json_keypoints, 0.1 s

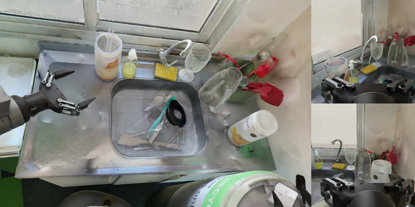R 299 -452 278, 89 37 -26, 38 -92 0, 103. L 408 203 257, 80 -52 -31, -55 -83 -2, 103. Camera 128 53 834, 46 -10 -88, 26 -94 24
{"right": {"points": [192.0, -496.7, 309.7, 275.4, -395.4, 278.5, 322.6, -509.2, 278.5]}, "left": {"points": [312.1, 265.4, 293.6, 373.9, 151.7, 255.8, 441.7, 254.5, 258.1]}}

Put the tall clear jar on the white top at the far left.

{"left": {"points": [338.7, 206.4, 291.6, 393.0, 89.0, 253.3, 467.1, 187.4, 255.0]}}
